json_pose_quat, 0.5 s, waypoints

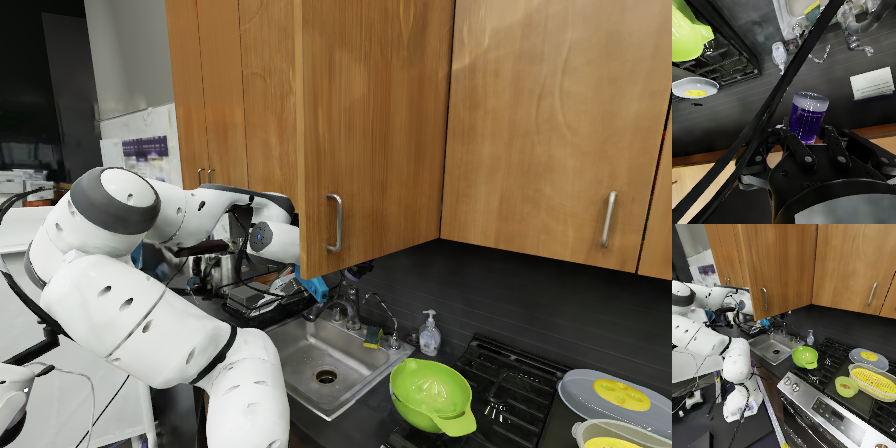R 410 287 422, 91 15 -39, -7 97 22, 49. Camera -97 -447 722, 48 85 -20, 87 -49 0
{"arm": {"position": [0.410, 0.287, 0.422], "rotation": [0.540, 0.034, 0.833, 0.113], "gripper": 0.049}}

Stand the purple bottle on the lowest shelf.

{"arm": {"position": [0.487, 0.253, 0.605], "rotation": [0.704, 0.034, 0.708, -0.045], "gripper": 0.010}}
